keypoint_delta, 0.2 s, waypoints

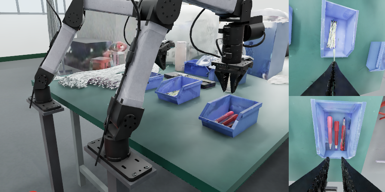R 271 219 699, 7 99 7, 69 0 -73, 28. L 81 207 965, 38 92 6, 72 -26 -64, 3. Camera 357, 0 33 94, 100 0 0

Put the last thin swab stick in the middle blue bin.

R500500500496500503503500497 L540512512514492504522492499
